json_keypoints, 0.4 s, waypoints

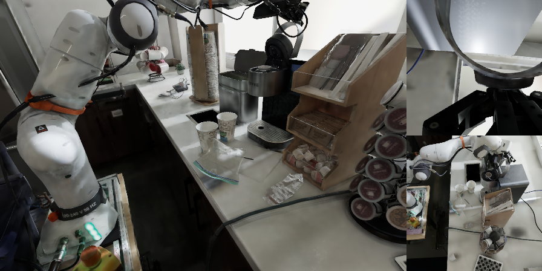R 892 70 432, 73 1 -68, -5 100 -4, 0. Camera 169 -551 464, 35 80 -49, 89 -44 -9
{"arm": {"points": [804.1, 69.4, 514.1, 892.3, 60.0, 432.6, 891.3, 80.0, 431.8]}}

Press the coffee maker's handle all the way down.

{"arm": {"points": [801.6, 62.7, 513.8, 889.7, 56.6, 431.9, 888.7, 76.6, 431.9]}}
